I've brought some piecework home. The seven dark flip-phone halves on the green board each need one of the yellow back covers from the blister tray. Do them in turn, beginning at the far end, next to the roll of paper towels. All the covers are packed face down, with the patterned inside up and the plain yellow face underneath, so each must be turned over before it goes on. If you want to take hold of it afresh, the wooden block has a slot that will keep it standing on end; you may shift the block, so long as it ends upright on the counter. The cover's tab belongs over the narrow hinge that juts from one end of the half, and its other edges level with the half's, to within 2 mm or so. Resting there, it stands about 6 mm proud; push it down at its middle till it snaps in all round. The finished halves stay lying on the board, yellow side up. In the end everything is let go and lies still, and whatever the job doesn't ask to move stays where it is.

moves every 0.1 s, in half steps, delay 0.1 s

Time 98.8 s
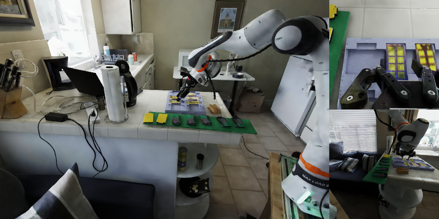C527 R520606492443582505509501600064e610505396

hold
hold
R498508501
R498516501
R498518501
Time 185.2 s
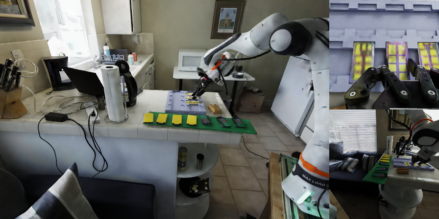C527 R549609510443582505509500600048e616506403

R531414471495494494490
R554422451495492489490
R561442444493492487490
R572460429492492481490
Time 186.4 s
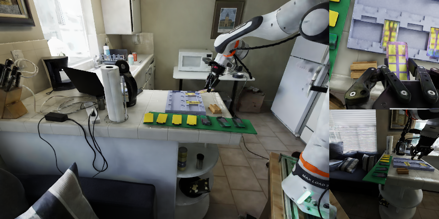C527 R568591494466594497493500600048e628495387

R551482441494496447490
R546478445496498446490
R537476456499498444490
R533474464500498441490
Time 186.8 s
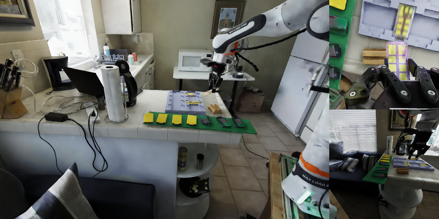C527 R573589486489599495488504599048e629494384

R528476470500498441490
R522478476501498440490
R518482484503500439490
R515486489503500439490
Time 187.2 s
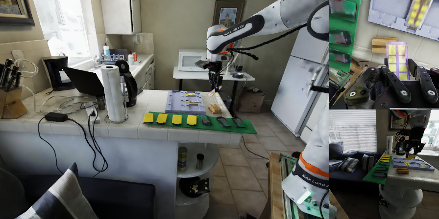C527 R576586480516599495485508599048e625494383

R510488493504500438490
R506490495504500438490
R503490498507500438490
R502488499507500438490
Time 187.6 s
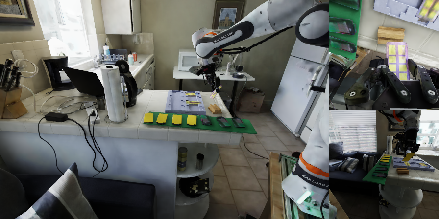C527 R577586477542591496484512598048e617498386

R498488501509500437490
R497488502509498437490
R494490505511498440490
R492492506511498443490
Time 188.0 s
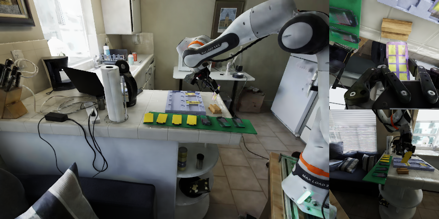C527 R577587474566575498485515598048e607504389

R495498506511500453490
R499502506510502466490
R502498506510504476490
R508492504510504483490
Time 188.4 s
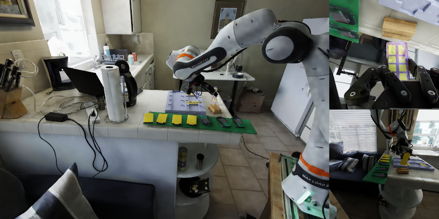C527 R575590473579561501485517597048e597510391

R511488505509504489490
R510488503509504491490
R510492500510502493490
R512496499510502493490
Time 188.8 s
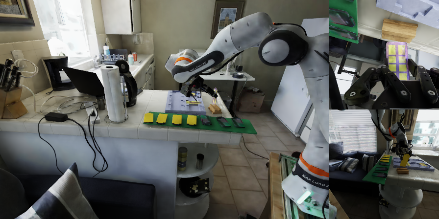C527 R576592474581559501486518597048e596512392

R512494499510502493490
R510492500510502493490
R508490501508502494490
R508490501508502494490
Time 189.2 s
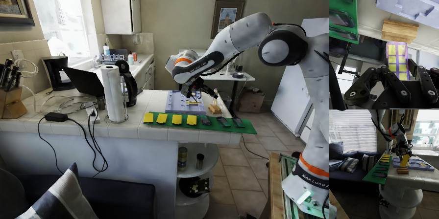C527 R576593473581558500487517598048e596512392

R508488501508500494490
R508488501508500494490
R508488501508500494490
R507490500505500496490
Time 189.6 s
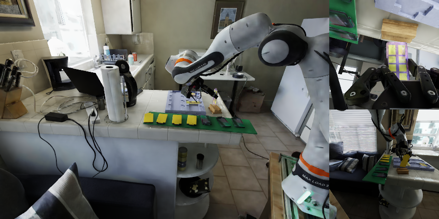C527 R576593473582558501487516598048e595512392

R507492500
R506494498
R506494498
R503496498
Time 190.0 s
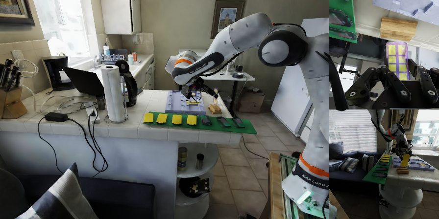C527 R577592474583556502488514598048e595512392

R502496496
R500498497
hold
hold
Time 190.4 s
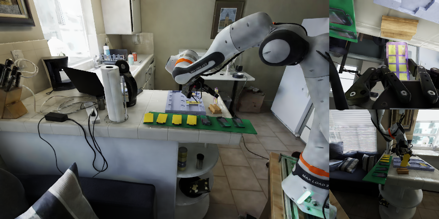C527 R577592474583556502488514598048e596512391

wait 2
R503510500
R508520501500500503490
R507528503
R505532504
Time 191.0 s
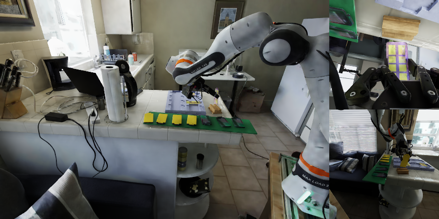C527 R578592473583556502488515598048e596512391

R501534504
R499536506
R497538507
R496540508
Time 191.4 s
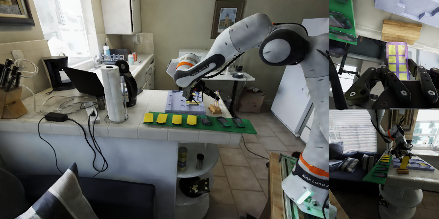C527 R579596473583556502487515598048e596512391

R495532506
R493534507
R495540506
R495542506
R495546504508502504490
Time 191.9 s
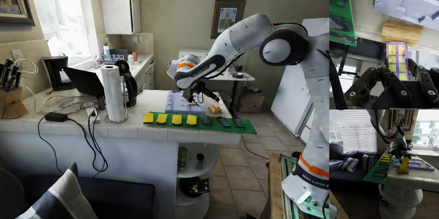C527 R579597473583556503487514598048e596512391

R496548501513502505490
R496546498521502505490
R502540496525500507490
R503522498521500505490
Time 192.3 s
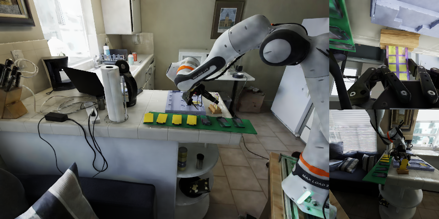C527 R578600472582557505488509599048e595512391

R500514500512498506490
R501512502506498505490
R501512504
R501512504
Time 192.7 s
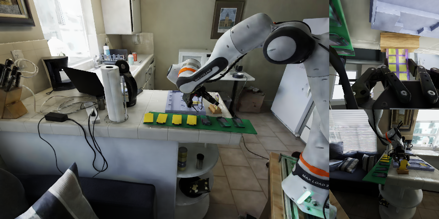C527 R579602471582557509488501599048e596510389

R501512504
R499510506
R499510506
R499510506
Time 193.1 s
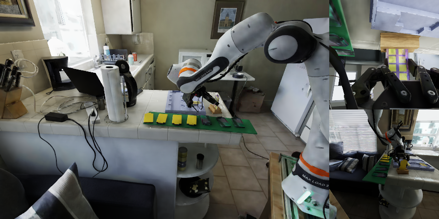C527 R579602471581557510488500599048e597509389

R499510506
R499510506
R500504503
R499498498
R499498498500500500515
R499498498500500500515
R499498498499500498515
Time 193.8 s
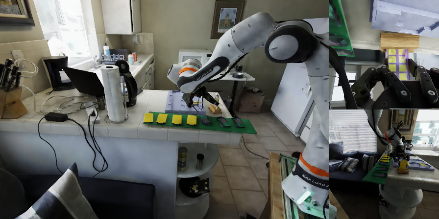C527 R579602471581558510488500599051e597509388

R499498498500500500508
R496496501
R497494502
R497494502
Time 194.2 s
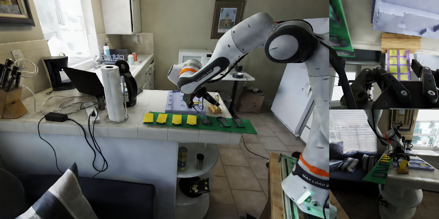C527 R579602471581557510487501599063e597509388

R497494502
R497494502
R497496502
R497498502
R496496501499502508523
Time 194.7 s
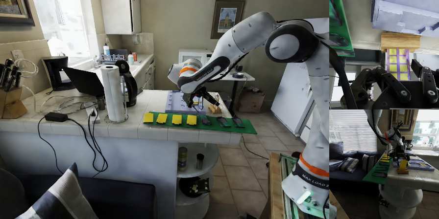C527 R579602471581558510487500599063e598509388

R491492501497502520523
R490488500496502535519
R488486494491502549510
R496484488488500555500
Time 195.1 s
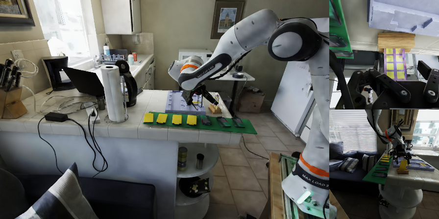C527 R576601472576564511488498599085e600506387

R504484485486500559500
R507486483484498560500
R508488480484498560500
R509492479487498561500
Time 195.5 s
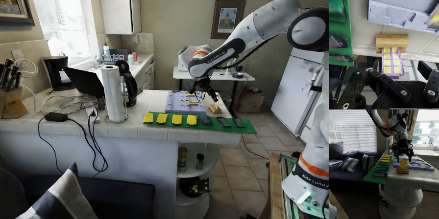C527 R575597473555583508489498599085e612499384

R509494479487496561500
R511498477489496560500
R512498479489496560500
R512500479489496560500
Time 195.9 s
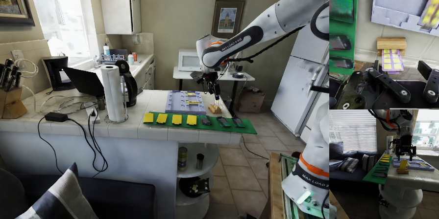C527 R576595473528596504489499599085e625493380

R512500482489496560500
R512502482490496559500
R511504485492498560500
R511506485493498559500
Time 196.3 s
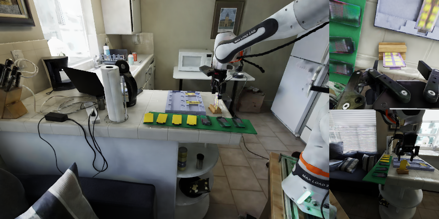C527 R577595473503600500489500599085e635491376

R509508486493498559500
R508510487493498559500
R506512488495498558500
R506514491495498558500
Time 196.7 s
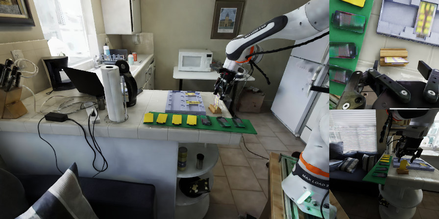C527 R578596472469595495489501599085e642490373

R503516493496498557500
R499516496496498557500
R498518497496498557500
R493520497494498556500
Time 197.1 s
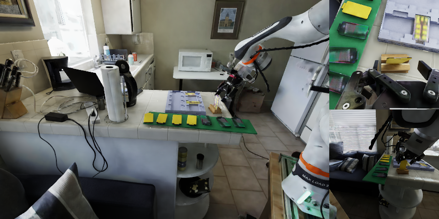C527 R579598471442581493489501599085e644490374

R491524501494498553500
R494520505497498537500
R492520506497498534481
R487518507497498534481
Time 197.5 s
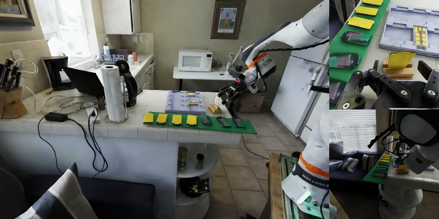C527 R578600470425565491489501599085e642491377

R487516507497498537485
R491518511497498534495
R492518513497500534500
R494514516499500523500
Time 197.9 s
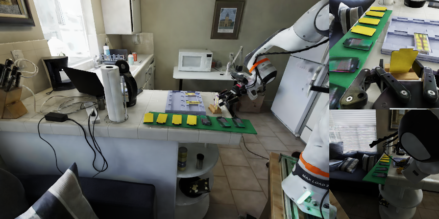C527 R576602468414549489488501599066e637492383

R496510518501500514500
R496504518500498507500
R496498518
R497498517
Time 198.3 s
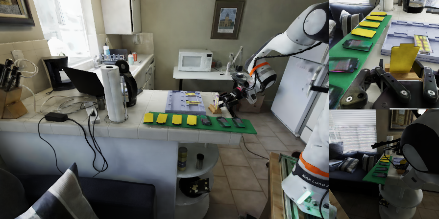C527 R576603468411543489488501599067e634494387

R499500516
R501502512
R500504507
R498504504
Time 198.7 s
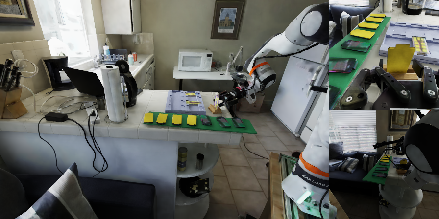C527 R576603470410542489488501599067e633495389

hold
hold
hold
hold
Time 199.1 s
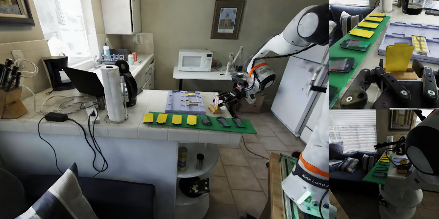C527 R576603471410542488488501599067e632495390

hold
hold
hold
hold
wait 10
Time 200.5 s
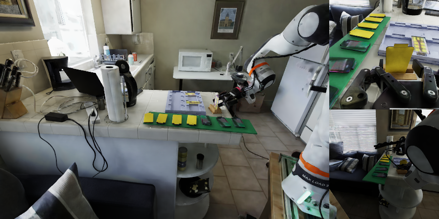C527 R575603471410542488488501599067e632495389

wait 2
R505504496500502500494
R506506495498502501494
R506506495498500501460
R505504496500500500460
R502502499500500500460
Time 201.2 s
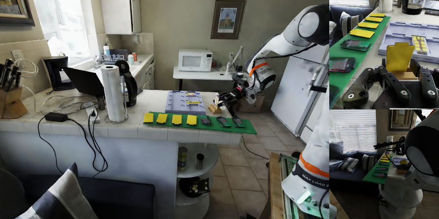C527 R576603470410542489488501599053e632495389

R500502497500500500460
R500502497500500500460
R500502497500500500460
hold
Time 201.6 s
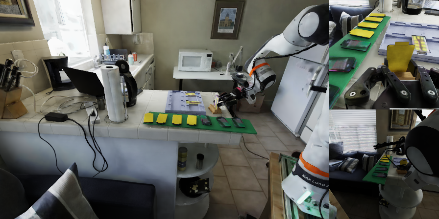C527 R576603470410542489488501599048e633495389

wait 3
R502480499
R500460500
R500428500
R500404497
R498414497499498488490
R494436495499498478490
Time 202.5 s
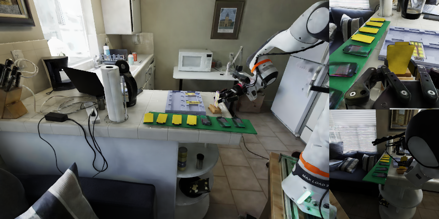C527 R576596470410541489488500599048e637493385

R485462493502496464490
R477480492503494453490
R473488493506494447490
R472488495506494444490
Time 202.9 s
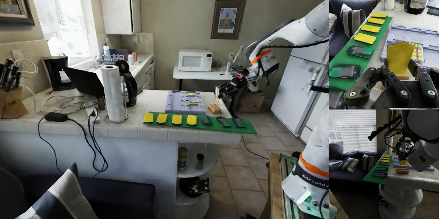C527 R575590470416553488486500599048e643491377

R474486499506494444490
R477486502508494445490
R477490502509492444490
R477492502509492444490
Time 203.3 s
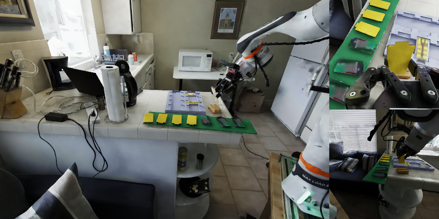C527 R571588467437577487480500598048e646490372

R474496499512492445490
R474498499513490446490
R474504494514488448490
R475508493514486448490
